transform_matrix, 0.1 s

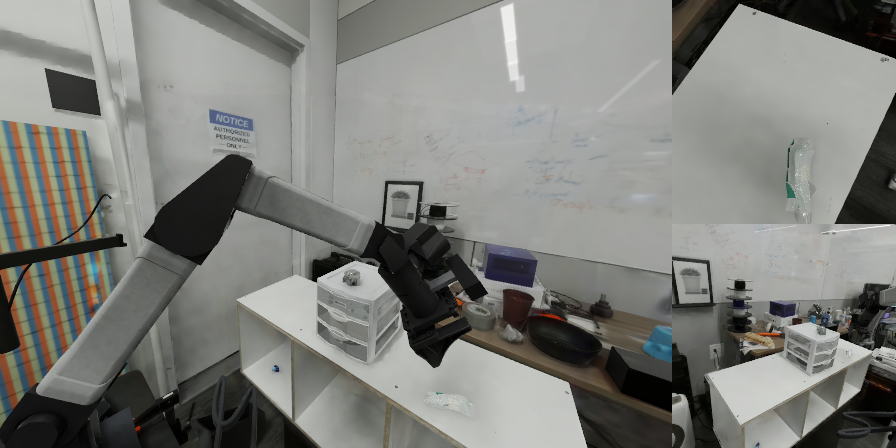R 459 -294 130, 43 -47 -77, -84 -53 -14, 56. Camera 49 -395 444, 75 63 -19, 64 -77 2
matrix: 0.345 -0.835 0.428 0.459 -0.708 -0.531 -0.466 -0.294 0.617 -0.142 -0.774 0.130; gripper: 0.056

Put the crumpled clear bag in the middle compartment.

matrix: 0.467 -0.823 0.323 0.467 -0.697 -0.567 -0.438 -0.286 0.544 -0.021 -0.839 0.093; gripper: 0.057
